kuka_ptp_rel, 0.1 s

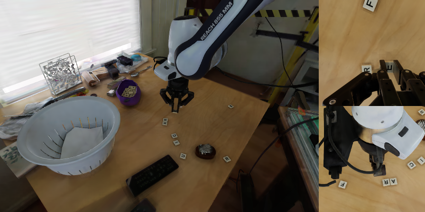R joints 11 29 -19 -125 19 152 -118, 549 -85 48, 0 1 -100, -99 -11 0, 17. Camera 478 464 516, 19 -75 -64, -97 -26 2

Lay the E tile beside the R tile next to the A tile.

PTP_REL {A1 -0.19, A2 0.83, A3 0.20, A4 1.23, A5 0.01, A6 -0.43, A7 -0.13}
GRIP(0.0)
